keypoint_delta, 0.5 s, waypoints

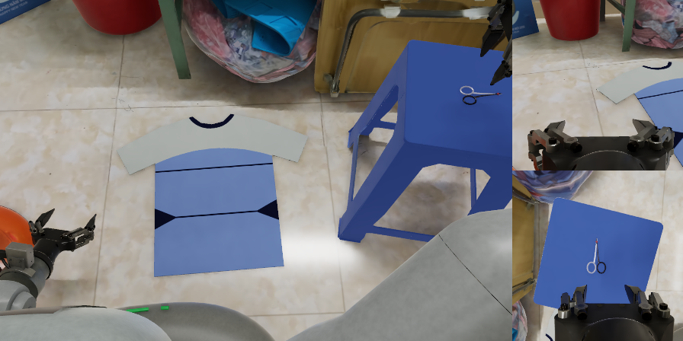R 377 620 491, 0 100 1, 8 1 -100, 56. L -417 1029 395, 10 56 82, 99 2 -13, 97. Camera 1167, 0 90 44, 100 0 0

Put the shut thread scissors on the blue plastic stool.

R496494493499501504501500495
